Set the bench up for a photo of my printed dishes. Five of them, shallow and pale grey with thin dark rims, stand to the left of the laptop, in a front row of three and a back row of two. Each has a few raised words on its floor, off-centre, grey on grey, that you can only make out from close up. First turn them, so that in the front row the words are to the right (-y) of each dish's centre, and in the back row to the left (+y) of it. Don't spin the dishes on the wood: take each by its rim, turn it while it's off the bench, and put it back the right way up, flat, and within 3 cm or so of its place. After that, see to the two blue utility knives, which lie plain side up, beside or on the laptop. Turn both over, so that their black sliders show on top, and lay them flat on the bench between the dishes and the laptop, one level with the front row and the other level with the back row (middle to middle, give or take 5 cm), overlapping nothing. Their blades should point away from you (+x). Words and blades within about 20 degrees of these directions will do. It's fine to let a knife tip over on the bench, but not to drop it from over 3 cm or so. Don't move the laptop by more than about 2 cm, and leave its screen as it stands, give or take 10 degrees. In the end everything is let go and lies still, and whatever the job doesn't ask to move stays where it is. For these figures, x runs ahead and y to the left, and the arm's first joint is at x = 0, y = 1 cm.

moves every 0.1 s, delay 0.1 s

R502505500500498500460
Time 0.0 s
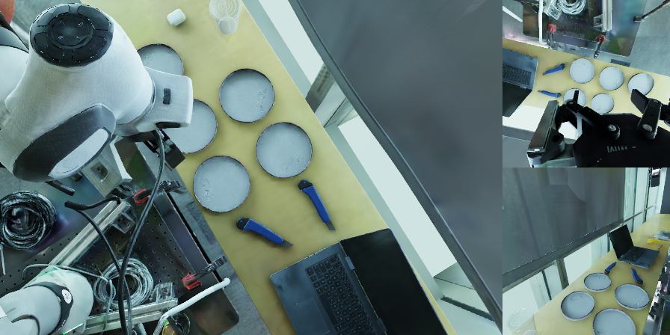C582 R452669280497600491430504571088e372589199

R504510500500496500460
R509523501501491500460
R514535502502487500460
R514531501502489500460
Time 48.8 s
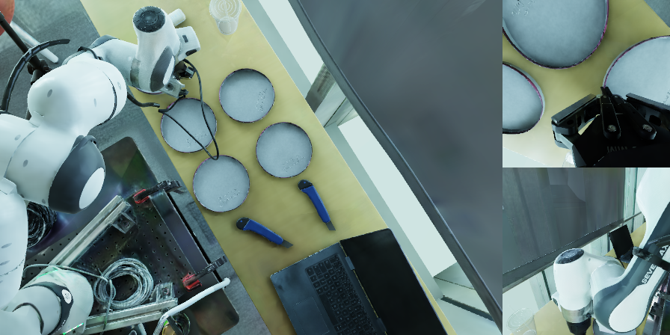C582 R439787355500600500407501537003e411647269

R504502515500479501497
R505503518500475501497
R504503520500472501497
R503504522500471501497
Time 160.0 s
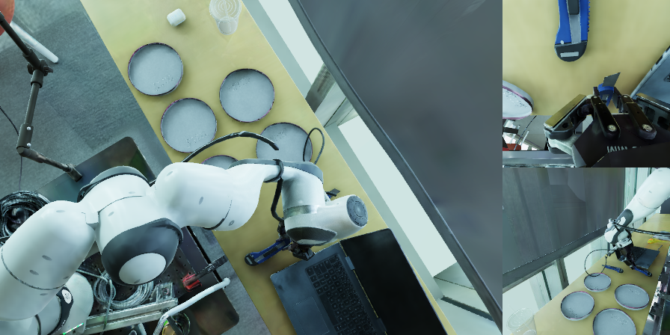C582 R516790230460588475554501416028e443663246

R500508497
R501504498
R502500499
R503497500
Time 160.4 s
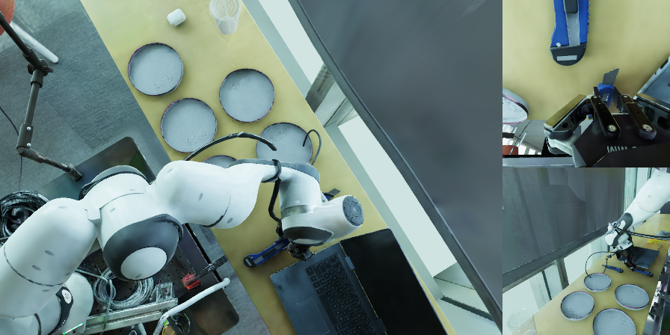C582 R516793229461588474555500417028e443666247

R503496501
R502496501
R501497501
R500498501
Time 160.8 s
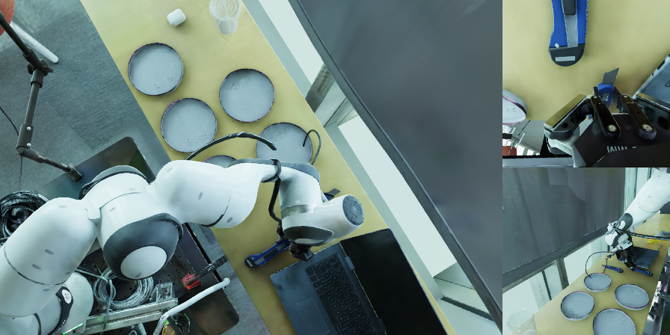C582 R517793229462589474556499417028e443666247

R499498501
R499498501
R498498500
R498498500
R498498500
R498498501
R498498501
R498498501
R499499501
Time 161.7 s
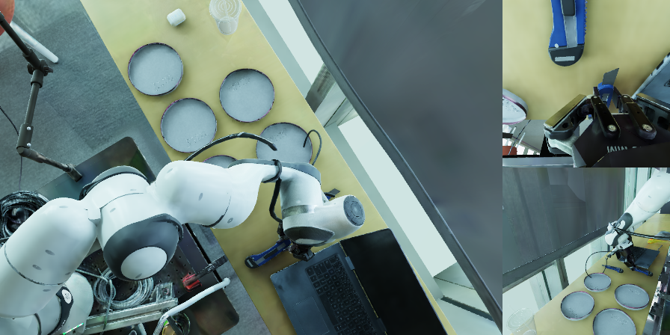C582 R517793228461588474555500417028e443666247

hold
R499499501500501500516
R499498501500501500516
R499494501500501500516
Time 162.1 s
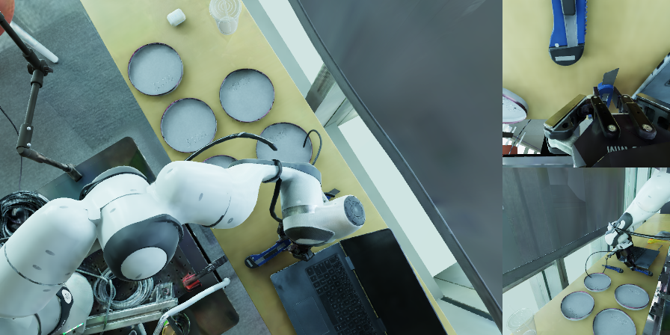C582 R516792228461588474555500417031e443666247

R500489501500501500510
R498478503
R497468505501500499500
R490459513502500495500
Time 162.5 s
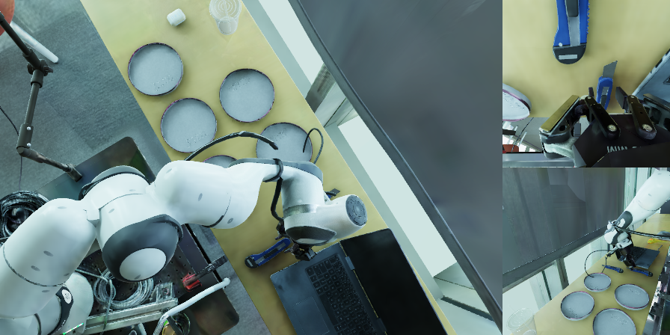C582 R517790230461589475555501416044e443664247

R482454520503500493500
R474459529505499490500
R469467535506499488500
R468476533506500488500e453449526
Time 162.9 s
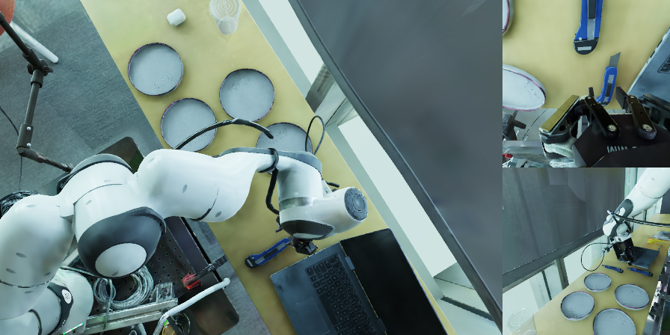C582 R516778237466592479555501416044e437653250

R467480530507500487516
R469482528507500486516
R471482526507500486513
R471480527507500486500
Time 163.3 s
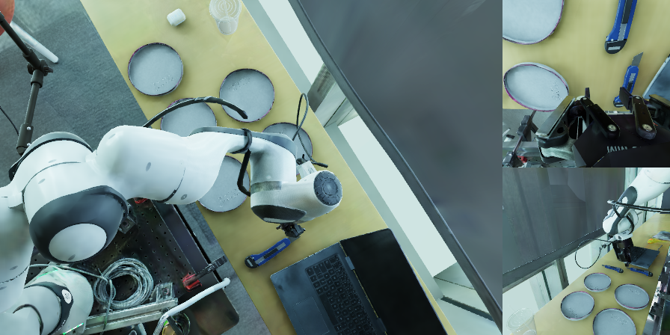C582 R508773250476596486555501417058e426641256

R472479527507500487500
R474479525507501487500
R480482516505501490500
R483484511504501491500
